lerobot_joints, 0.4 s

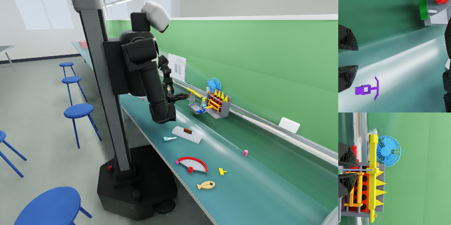R joints 163 -163 -92 -94 -11 -11 -76, 347 81 144, 99 14 0, 14 -99 3, 10. L joints 63 99 15 -102 30 -19 -36, 270 282 62, -1 -66 -75, -100 5 -3, 25. Camera -78 -940 647, 23 83 -51, 96 -27 0
{"right_j1.pos": 163.2, "right_j2.pos": -162.7, "right_j3.pos": -91.9, "right_j4.pos": -94.4, "right_j5.pos": -11.3, "right_j6.pos": -10.9, "right_j7.pos": -76.5, "right_grip.pos": 11, "left_j1.pos": 63.3, "left_j2.pos": 98.6, "left_j3.pos": 15.0, "left_j4.pos": -102.4, "left_j5.pos": 30.0, "left_j6.pos": -19.5, "left_j7.pos": -35.5, "left_grip.pos": 27}

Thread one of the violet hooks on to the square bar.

{"right_j1.pos": 163.2, "right_j2.pos": -162.7, "right_j3.pos": -91.9, "right_j4.pos": -94.4, "right_j5.pos": -11.3, "right_j6.pos": -10.9, "right_j7.pos": -76.5, "right_grip.pos": 12, "left_j1.pos": 68.3, "left_j2.pos": 92.8, "left_j3.pos": 11.8, "left_j4.pos": -99.4, "left_j5.pos": 23.6, "left_j6.pos": -29.1, "left_j7.pos": -33.6, "left_grip.pos": 26}
